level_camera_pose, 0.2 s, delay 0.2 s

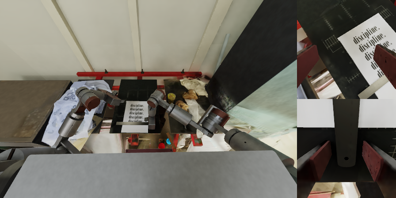R 20 783 317, 0 100 0, 1 0 100, 42. L -232 634 454, 32 83 46, 82 0 -57, 74. Base. Head 0 54. Camera 795, 0 81 58, 100 1 0
R505696329500600500501500600042 L442659364532583546582500443074 B500500500 E500500

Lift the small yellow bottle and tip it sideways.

R505681329500600500502500600046 L442659364532583546582500443075
